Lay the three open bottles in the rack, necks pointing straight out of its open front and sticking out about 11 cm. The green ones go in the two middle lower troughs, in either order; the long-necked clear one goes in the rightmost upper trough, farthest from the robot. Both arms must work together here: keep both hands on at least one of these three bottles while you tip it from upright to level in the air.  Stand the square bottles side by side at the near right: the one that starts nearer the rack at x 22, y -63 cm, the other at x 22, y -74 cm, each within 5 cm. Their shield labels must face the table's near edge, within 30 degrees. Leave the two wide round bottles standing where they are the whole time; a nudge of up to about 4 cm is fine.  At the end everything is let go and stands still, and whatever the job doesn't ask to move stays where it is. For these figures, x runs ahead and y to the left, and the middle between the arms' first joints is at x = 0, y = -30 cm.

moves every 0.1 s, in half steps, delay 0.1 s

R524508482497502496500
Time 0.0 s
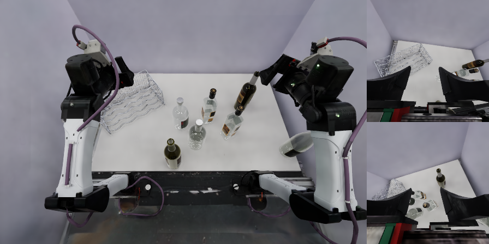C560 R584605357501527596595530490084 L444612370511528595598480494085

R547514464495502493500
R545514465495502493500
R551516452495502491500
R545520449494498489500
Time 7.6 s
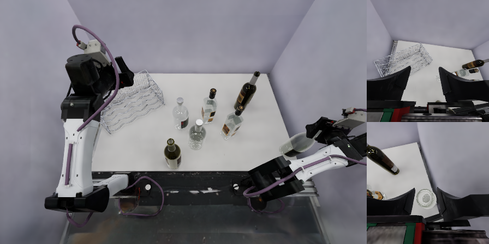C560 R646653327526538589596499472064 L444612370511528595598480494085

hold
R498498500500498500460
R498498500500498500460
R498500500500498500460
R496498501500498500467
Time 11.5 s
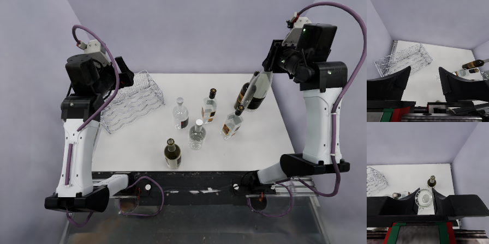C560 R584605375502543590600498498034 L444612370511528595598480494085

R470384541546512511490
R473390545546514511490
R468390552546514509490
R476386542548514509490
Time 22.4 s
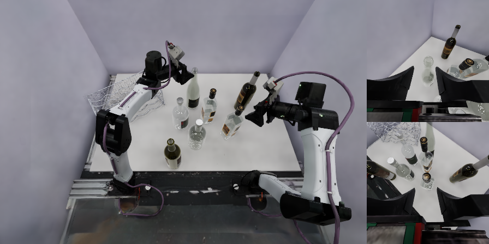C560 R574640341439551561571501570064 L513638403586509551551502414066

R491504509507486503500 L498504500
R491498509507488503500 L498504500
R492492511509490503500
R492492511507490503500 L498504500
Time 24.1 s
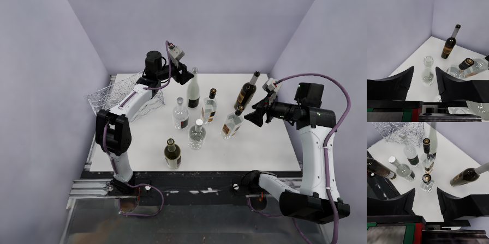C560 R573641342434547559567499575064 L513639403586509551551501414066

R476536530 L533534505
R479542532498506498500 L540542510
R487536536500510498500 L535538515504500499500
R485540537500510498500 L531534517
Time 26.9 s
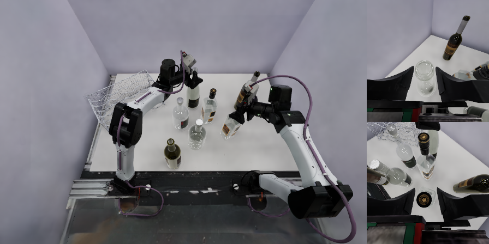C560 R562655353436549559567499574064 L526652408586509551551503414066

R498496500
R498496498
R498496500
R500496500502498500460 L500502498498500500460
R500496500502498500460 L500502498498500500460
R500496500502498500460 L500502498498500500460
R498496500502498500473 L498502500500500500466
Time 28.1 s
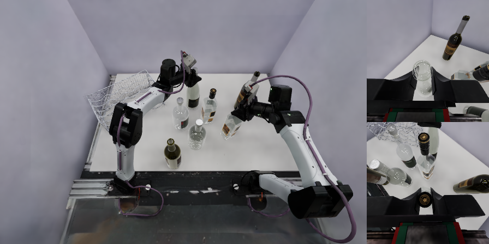C560 R562655353435549559567499574027 L526652408586511550551502414036

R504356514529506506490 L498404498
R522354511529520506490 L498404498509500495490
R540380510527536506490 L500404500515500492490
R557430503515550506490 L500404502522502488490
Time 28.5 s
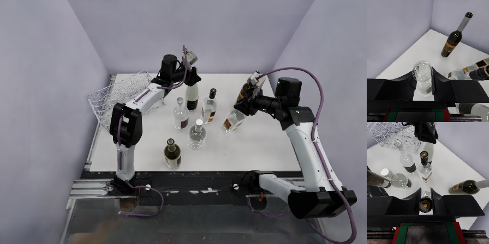C560 R563640354436542565569493572013 L525652407585519550551496414036

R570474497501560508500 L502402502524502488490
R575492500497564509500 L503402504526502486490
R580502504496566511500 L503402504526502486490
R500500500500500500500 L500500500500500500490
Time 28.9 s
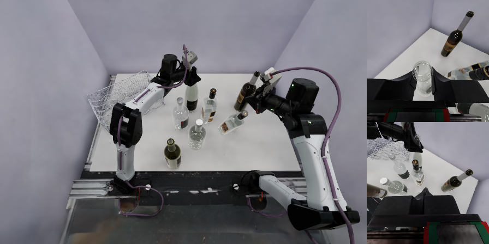C560 R571632352454535581585491552000 L525652407584520550551495414036

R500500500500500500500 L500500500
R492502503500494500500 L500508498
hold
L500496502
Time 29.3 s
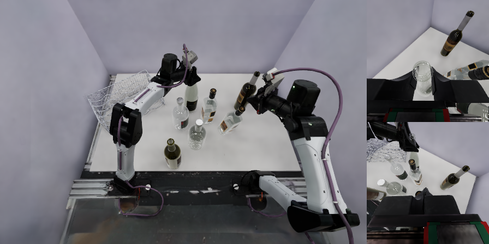C560 R571632352454536581585491552000 L525653407584522549552494415036

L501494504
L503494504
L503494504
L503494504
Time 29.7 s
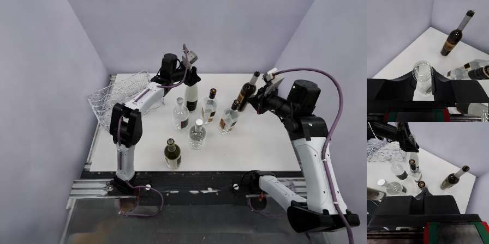C560 R571632352454535581585491552000 L525653407584522549552494415036

L501494504
L501494504
L502494502
L500496502
L500496502
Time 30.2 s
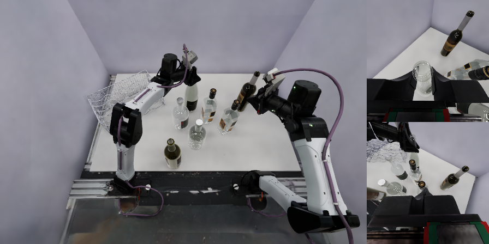C560 R571631351454535582585491552000 L525652407584522549552495414036

hold
hold
hold
hold
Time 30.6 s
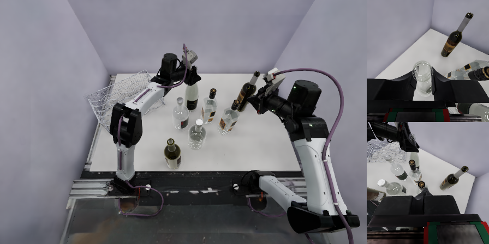C560 R571631352454535582585490552000 L525652407584520550551495414036

R499510492492492499514 L499474504502500500490
R500518484488484498508 L500444510
R499520482486482498507 L500434512
R499528478479474497540 L493414507519502503490
R496532474477464495540 L481408497531504507490
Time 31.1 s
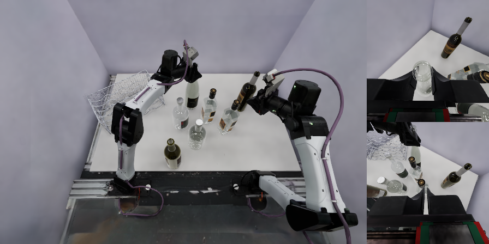C560 R572635351451540578583494555018 L526645409585518550551497414036

R487538484479464495540 L474424488543504514490
R478548491481466497516 L467426481549504519490
R476534490488474498514 L461414474559504517490
R482516489494480499505 L454402467566504518490
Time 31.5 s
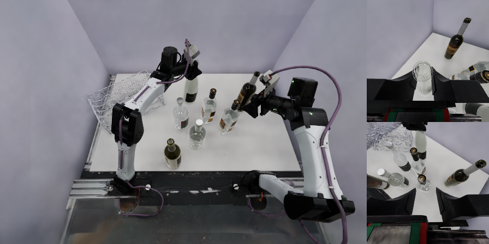C560 R572640351444547568576498565063 L525644410585518550549513414036

R486508486496486501500 L452390465571504515490
R488504486496488501500 L451378469579504514490
R488504488494490503500 L449374473583504513490
R488504488494490503500 L448378476585504515490
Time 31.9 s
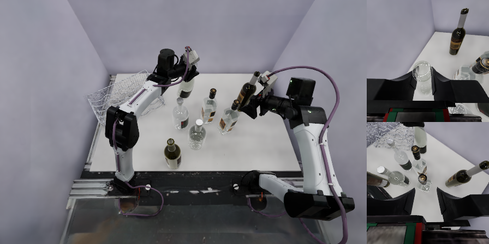C560 R571641351442548566574497567064 L521639406585514551544534417036

R490502489496492503500 L448384476585504515490
R493498493 L447388472588504517490
R497494496 L447394470588502519490
R500492500 L446394466590502520490
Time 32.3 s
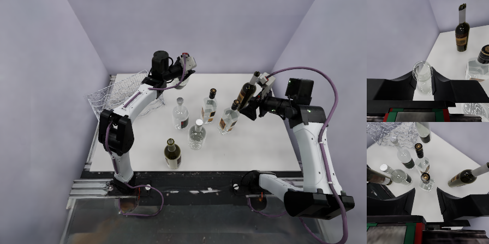C560 R570642350440549563572500569064 L517636404586509551539553425036

R500492502 L444394464594502520490
R500494502 L442392463596500521490
L435396461599498523490
L433400462599498525490
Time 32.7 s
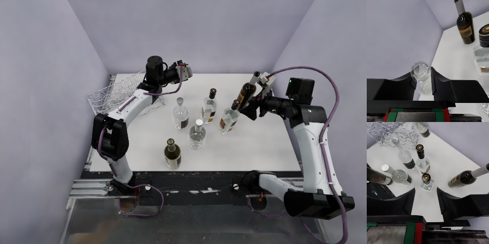C560 R570641349439548563572500570064 L511635401586505550530574440036

L423406457601496527490
L416412454603494526490
L411426451602492529490
L409434449600492529490
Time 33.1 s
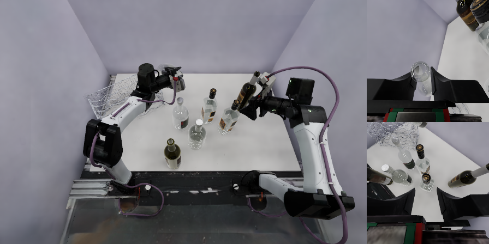C560 R570641349439548563572500570064 L502637397586503551523587456035

L424432455591492526490
L431442458587492527490
L437452459585490527490
L439462459585490527490
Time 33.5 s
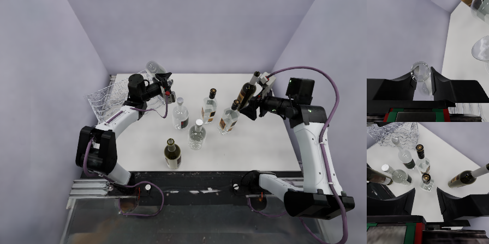C560 R570641349439548563572500570064 L491642393584502554516595472035

L446476468575490527490
L454480477569488526490
L463478483562488523490
L470478487556490522490
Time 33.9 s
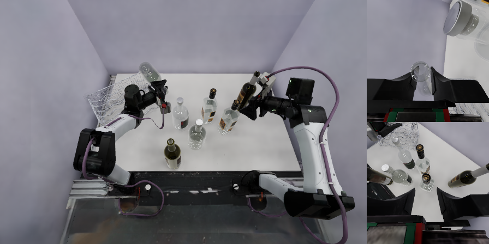C560 R570641349439548563572500570064 L484651389583502556508598484035

L474468490551490518490
L477468495547490517490
L477472497545490517490
L480474499543490518490
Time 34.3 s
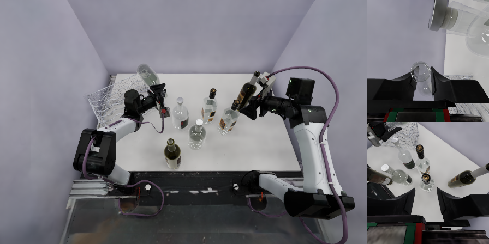C560 R570641350439548563572499570064 L483654388582502557506599487035

L480476501541492518490
L480476503539492516490
L480480503537492517490
L480484503537492517490
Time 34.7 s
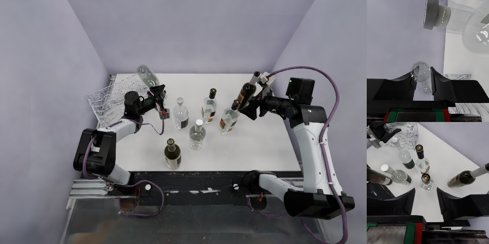C560 R570641350439548563572499569064 L482655387582503558505599488035

L481486505537492517490
L483482505537492517490
L484480504537492517490
L486476504537494517490
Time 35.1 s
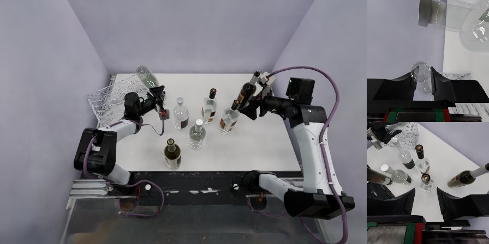C560 R570641350439548563572499569064 L482657387581503559505599488035

L486472504537494515490
L488470504537494515490
L488470502537494515490
L488470502535496515490
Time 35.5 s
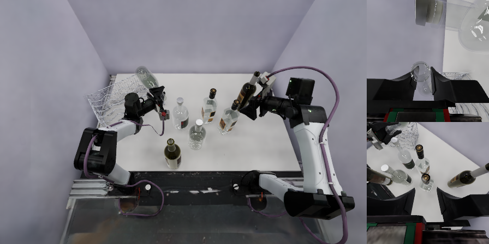C560 R570641350439548563572499569064 L481658387581503559504599489035

L490468504535496515490
L492468503530496512490
L496470503526498510490
L500472500521500507490
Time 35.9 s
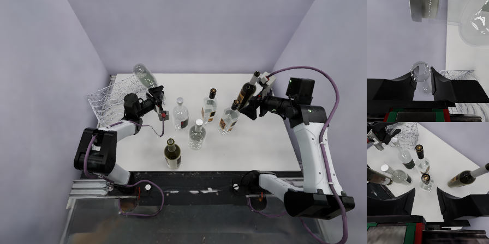C560 R570641350439548563572499569064 L480657388579503561501600495035

L502476498517502505490
L502478498514502502490
L502478498512502500490
L502480498510502498490
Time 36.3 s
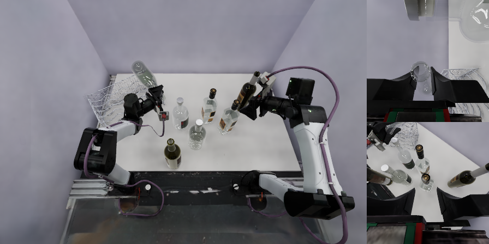C560 R570641350439548563572499569064 L480656388579502561497600500035

L502482498508502497490
L502482498508502497490
L502482498508502497490
L502482498506502497490
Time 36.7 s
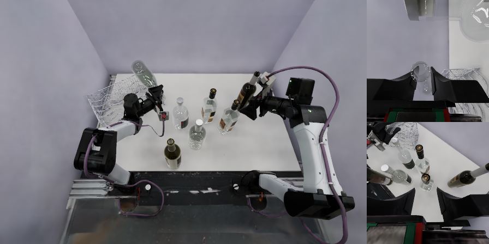C560 R570641350439548563572499569064 L480656388579502561497600501035

L502484500506500497490
L502484500506500497490
L500484500506500497490
L500484500506500497490
L500484500506500497490
L500484500506500497490
L500484500506500497490
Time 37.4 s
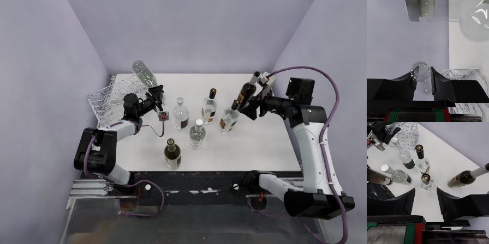C560 R570641350439548563572499569064 L480656388579502561497600501035

L500484500508500499490
L500482500508500499490
L500482500508500499490
L500484500508500499490
R486518514 L498512502512496500490
R472536527 L494542503517492503490
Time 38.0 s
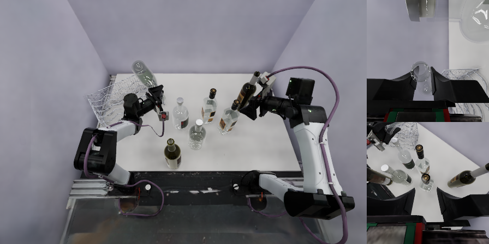C560 R570641350439548564572499569064 L480656388579502561498600500035

R472536529 L494544503517492503490
R475536534 L496556501515492504490
R482528541 L496544501514494502490
R480534544 L498526500521494503490
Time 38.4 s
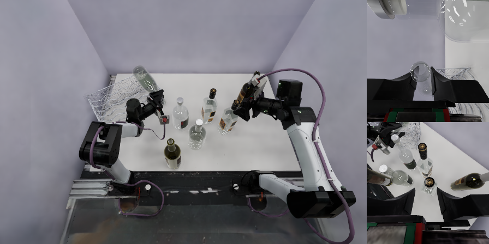C560 R565646352438548562570500571064 L479667388578503562496600499035

R483530537 L500506498523496503490
R487524534 L501498496523496503490
R490518530 L501496496521496503490
R490516526 L501502494519498503490
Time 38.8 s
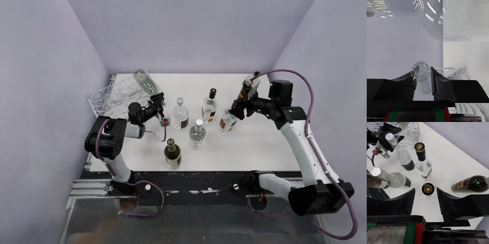C560 R562651356439548563571499570064 L479672389577501563497600503035

R492518524 L499510494514498502490
R493518521 L501510494512498502490
R495518521 L503510491510498502490
R493518517 L503510491510498502490
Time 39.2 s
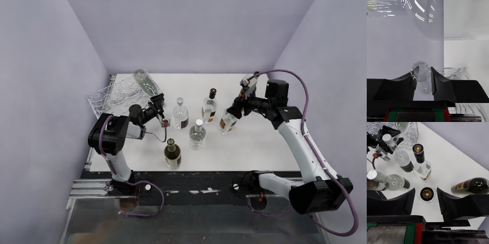C560 R560653358439548563571499570064 L479674389577499563497600505035

R495516517 L503512491509498503490
R496514513 L501510494509498503490
R500510512 L501506492507498503490
R499510508 L501504492
